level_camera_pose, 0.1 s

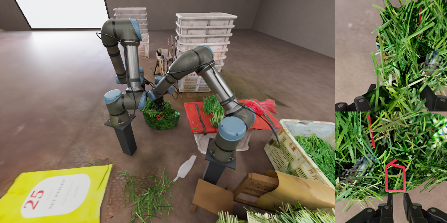R -78 834 1028, 0 100 0, 92 0 -40, 20. L -254 795 1134, 0 100 0, 92 0 -40, 72. Camera 745, 0 65 76, 100 0 0
R481708507500600500592500460020 L436699533500600500592500460072

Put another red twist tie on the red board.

R487734505501600500593500464020 L436699534500600500592500460033
